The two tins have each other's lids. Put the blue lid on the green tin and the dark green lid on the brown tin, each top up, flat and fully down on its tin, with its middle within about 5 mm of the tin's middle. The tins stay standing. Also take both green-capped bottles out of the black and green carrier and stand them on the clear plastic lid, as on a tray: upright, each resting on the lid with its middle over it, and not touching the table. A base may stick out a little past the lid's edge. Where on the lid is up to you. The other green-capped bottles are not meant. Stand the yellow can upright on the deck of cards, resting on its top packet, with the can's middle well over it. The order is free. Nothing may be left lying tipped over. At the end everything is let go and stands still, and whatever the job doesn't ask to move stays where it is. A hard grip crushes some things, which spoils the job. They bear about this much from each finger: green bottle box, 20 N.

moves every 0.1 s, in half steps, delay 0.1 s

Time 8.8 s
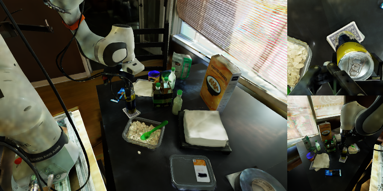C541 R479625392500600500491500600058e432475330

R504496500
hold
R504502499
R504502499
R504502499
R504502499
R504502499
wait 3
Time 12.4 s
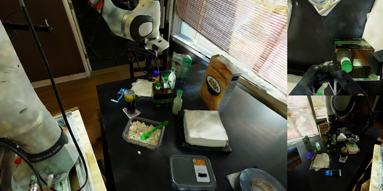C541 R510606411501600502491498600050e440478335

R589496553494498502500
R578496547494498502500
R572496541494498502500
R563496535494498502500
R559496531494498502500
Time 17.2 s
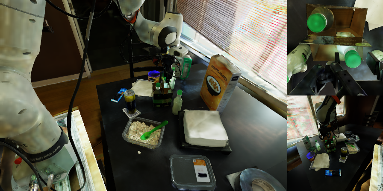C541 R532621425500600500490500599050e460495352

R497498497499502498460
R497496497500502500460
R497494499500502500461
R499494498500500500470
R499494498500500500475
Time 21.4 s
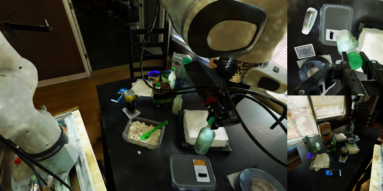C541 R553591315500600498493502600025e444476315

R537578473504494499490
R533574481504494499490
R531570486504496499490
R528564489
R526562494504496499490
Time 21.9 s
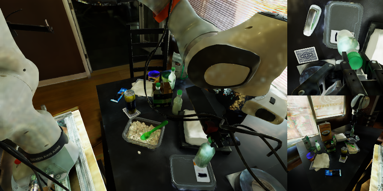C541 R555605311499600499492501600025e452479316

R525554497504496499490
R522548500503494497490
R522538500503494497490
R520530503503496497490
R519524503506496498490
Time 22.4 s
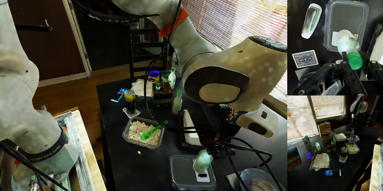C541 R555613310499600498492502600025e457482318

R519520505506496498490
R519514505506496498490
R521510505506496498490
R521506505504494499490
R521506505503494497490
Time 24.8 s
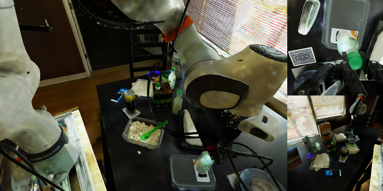C541 R558616310500600500491500600025e460484318

R497524499
R499522498
R503518497
R506512498
R506508498
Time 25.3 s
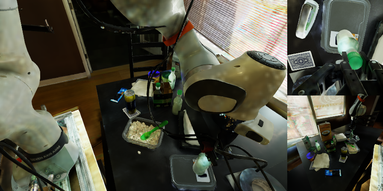C541 R557620311499600500491500600025e462485319

R506504498501498497525
R506502498501498497525
R505502496501498497525
R503502497499498498518
R499504498499500498510
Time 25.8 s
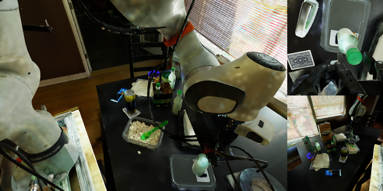C541 R557620310500600500491500600049e462485319

R498504501
R487478499
R475452497
R463432504
R450416509
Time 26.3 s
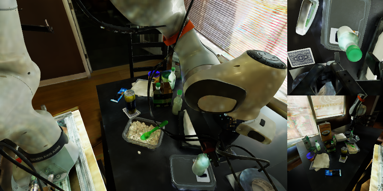C541 R558616311502600501490500600050e459483318

R439430541
R432448574
R426470617498504505500
R422484647498504505500
R420490658496506506500
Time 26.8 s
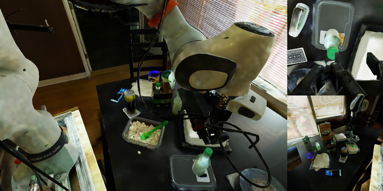C541 R550607326502600502490498599050e450478318

R422488657495506504500
R422488653494506502500
R425486650494506502500
R429486644496508501500
R432486638494508502500
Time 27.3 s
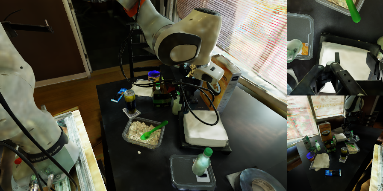C541 R538606359501600502491498600050e444477323

R437488625494508502500
R443490617494506500500
R454488606494506500500
R460490601494506500500
R467492592493506503500
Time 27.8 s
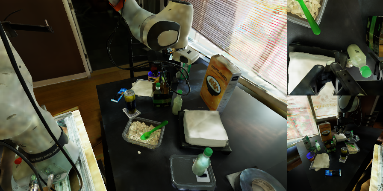C541 R528604384501600504492497600050e442477328

R472496586493506503500
R477500578491506504500
R479502573490506502500
R481504567490506502500
R482504563492506501500
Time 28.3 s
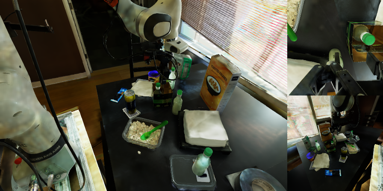C541 R522603400501600503493497600050e442478332

R483508556492504501500
R485512549492504501500
R490522534492504501500
R494530522492506501500
R497532510492506501500
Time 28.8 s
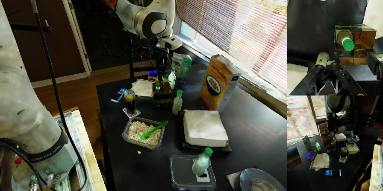C541 R519605409500600504493496600050e444479336

R501530504491504499500
R503526503493504498500
R503520503495504498500
R503514503495504498500
R503510503495504498500
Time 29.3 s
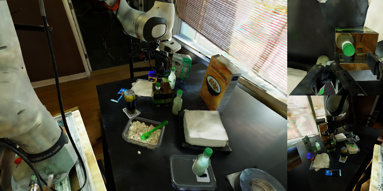C541 R519609409499600502494498600050e446481338

R503506501495504498500
R503504503495504498500
R503504503495504498500
R503504503495504498500
R503506501495502498500
R502504499
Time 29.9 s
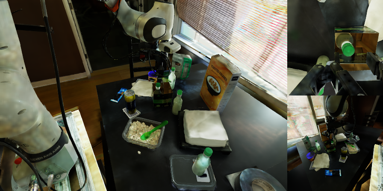C541 R519609410500600501495499600050e446481339

R503502497
R502500495
R502498495
R500498496
R497498497
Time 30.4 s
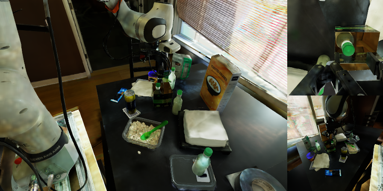C541 R519610410500600500495500600050e447482339

R497498497
R497498499
hold
hold
hold
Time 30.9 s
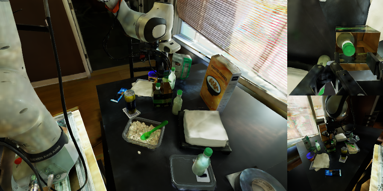C541 R519610410500600500495500600050e447482340

R497514497
R497530497
R497542497
R499552498
R502550499
R503544501
R503536501
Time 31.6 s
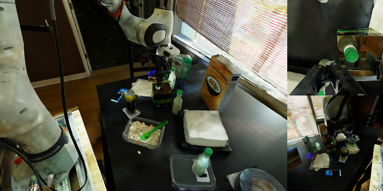C541 R518617409499600498495502600050e449483342

R503528501
R503522501
R502520499
R500514500
R500512500
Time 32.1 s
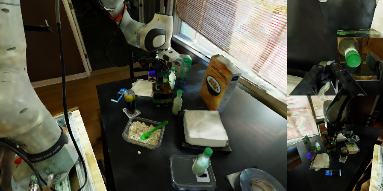C541 R519620409499600498495502600050e451485343

R500508500
R500508500
R500508500
R500508500
R500506500503500497460
R499504498502500499460
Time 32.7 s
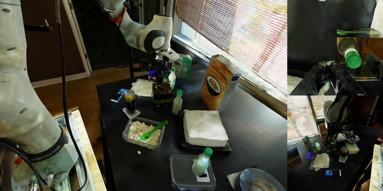C541 R519621409500600499495501600048e451485343

R500500500502500499460
R500498500500500500461
R500498500500500500471
R500498500500500500474
R500498500500500500474
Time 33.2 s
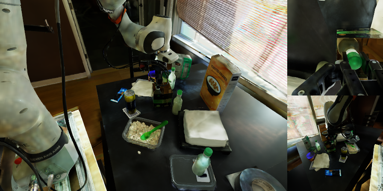C541 R519621409500600500495500600026e450484343

R500498500500500500474
R497474499
R495448498
R492420497
R490396495
R490382495
R490378495
R490380497
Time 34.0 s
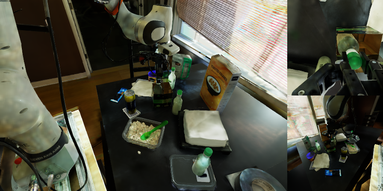C541 R518608409501600500495500600026e445481338

R492382497
R493386498
R494386500
R494384500
R496382500
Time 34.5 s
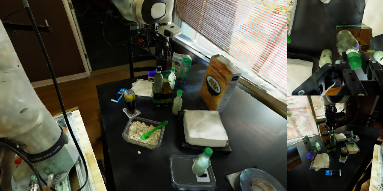C541 R518589408501600500495500600026e438476331

R498390484
R500398468
R508432432
R514462404
R520498370
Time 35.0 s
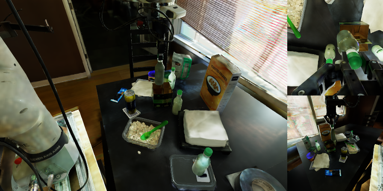C541 R520575402501600500496500600026e433474325

R519522346
R519534336
R521536335
R521536339
R520534342
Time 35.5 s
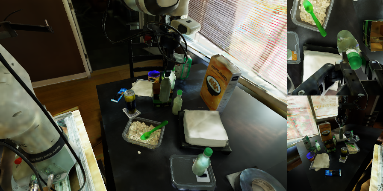C541 R525583372499600499497501600025e430473318

R520534344503496497490
R523532345503496497490
R523530351
R526530357
R525526368
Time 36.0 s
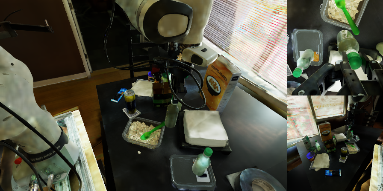C541 R530593342498600499497501600025e429472312

R525524377
R527522388
R528524395
R529524405
R530526411
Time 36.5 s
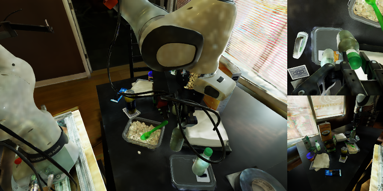C541 R532598320499600500497500600025e431473310

R531534430
R533544446
R534552472
R536556488
R536554499
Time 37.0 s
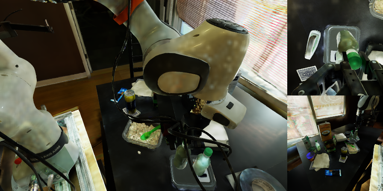C541 R535607311500600499496501600025e438474311

R537552501
R537542503
R536534503
R533526507
R531520507
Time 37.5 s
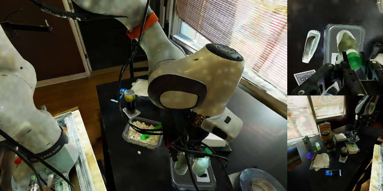C541 R537617310499600499496501600025e446477315

R529512508
R526508507
R524502506
R522498506
R522496506
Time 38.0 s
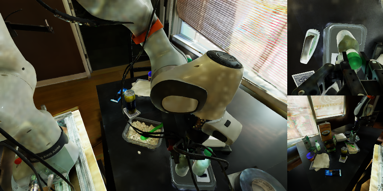C541 R538619310499600498496502600025e449478317

R520494507
R520494507
R519496505
R517496504
R511498500
R506500498
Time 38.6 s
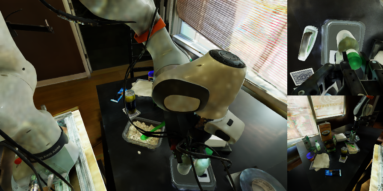C541 R541619311500600500495500600026e450478317

hold
hold
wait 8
R501504502
R503510501
R503510501
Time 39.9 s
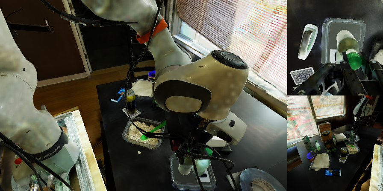C541 R541619311500600500496500600026e451479317

R503510501
R504508499500500500525
R506504498499500498525
R506502498499500498525
R504502499499500498518
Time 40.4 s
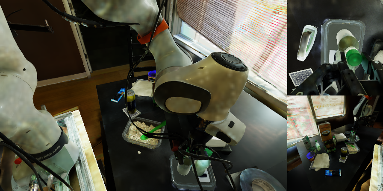C541 R541619311500600500496500600040e451479317

R499506498500500500510
R497508497
R497478499
R497446499
R498418511499494498500
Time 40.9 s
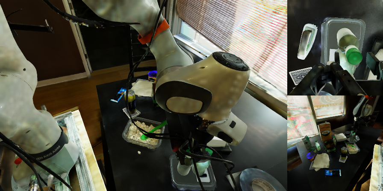C541 R542619311501600501496499600050e450478317

R492394523499490498500
R487408559501486497500
R483430593501486497500
R480460635502482499500
R477484660500480500500
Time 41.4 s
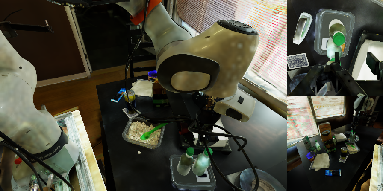C541 R544605322505600503485498599050e443475316

R477496672499480498500
R482500674501480497500
R490500672500482496500
R497502669502482495500
R502504671502482495500
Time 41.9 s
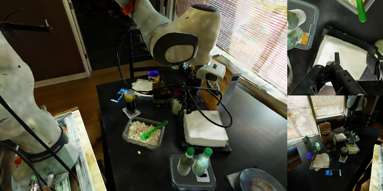C541 R541604356506600505469497595050e442476322

R505506672502482495500
R508508675502482495500
R509508677502482495500
R509508677502482495537
R510508679502482495537
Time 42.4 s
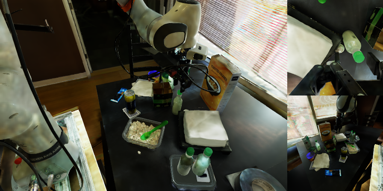C541 R541604388509599509454496589052e447479332

R510508679502482493535
R512508680502482493525
R512508680500482494517
R514508679500482494508
R514508677497482493500
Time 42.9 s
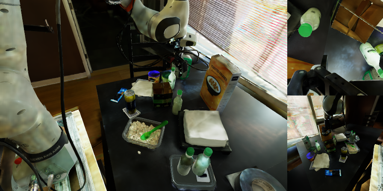C541 R541604423511598515441494581087e453487344

R513508675497480493500
R513510671495480493500
R514512668495480493500
R519522654495482493500
R521532640497482493500
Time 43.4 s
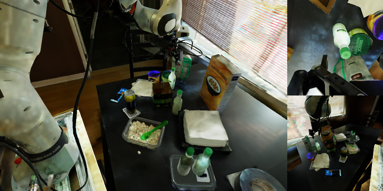C541 R541605454512597519430494571087e459500358

R524548622497482493500
R525560608496482491500
R528570592496480491500
R528576583496480491500
R526578567494480491500
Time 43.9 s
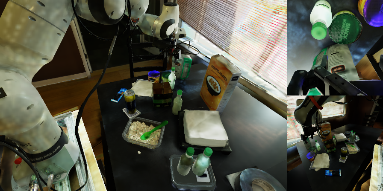C541 R543616473513596523423495563087e465517368

R524578555494482491500
R519572542494484491500
R515568533497486493500
R512560525497486493500
R512554521497488493500
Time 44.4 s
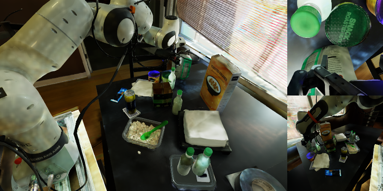C541 R546631479512596524417497556087e469532373

R511544517499490492500
R510538513499494492500
R506530509498494494500
R502522506498496494500
R500514504498496494500
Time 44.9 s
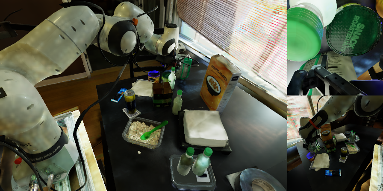C541 R548640479512596524416497554087e470539374

R500510504498496494500
R498504505498496494500
R498502505498496494500
R498498505498496494500
R498498505496496495500
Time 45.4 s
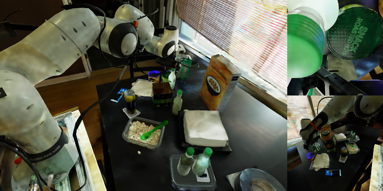C541 R548641479513596525416497554087e470541375

R497498503496496495500
R497498503496496495500
R497498503
R497498503
R497498503
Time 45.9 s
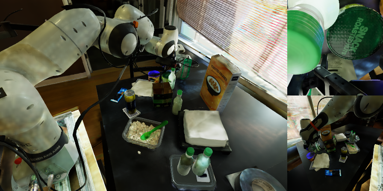C541 R548641479514596524415500552087e470541375

hold
hold
hold
hold
hold
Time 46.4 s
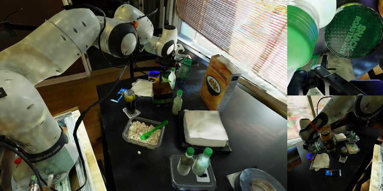C541 R547641480514596524414500552087e470541375

R503500497
R503500497
R504512500
R506524504
R505526502
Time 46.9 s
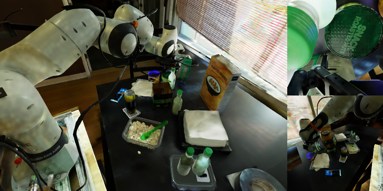C541 R547641480514596523415500552087e470541375

R503524501
R501516497
R499508496
R497500493
R496498491
